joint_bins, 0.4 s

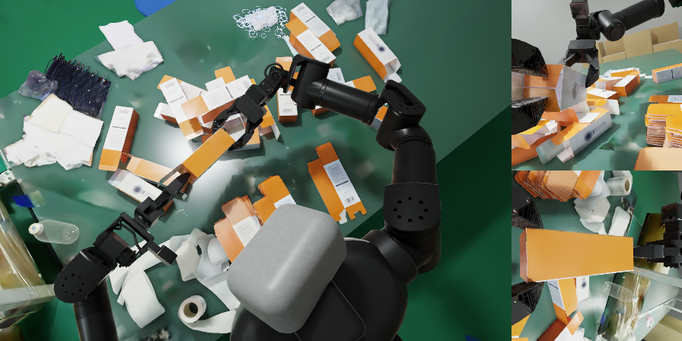R joints -56 -50 64 -80 -34 -12 67, 480 -99 212, -5 86 -51, 95 20 23, 60. L joints -19 44 -16 -102 -49 -56 -20, 432 52 258, 28 -91 -31, 14 36 -92, 25. Camera 133 29 1091, 23 -17 -96, -59 -81 0

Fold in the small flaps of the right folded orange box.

128 128 128 129 128 127 128 128 127 127 127 129 127 128 128 67
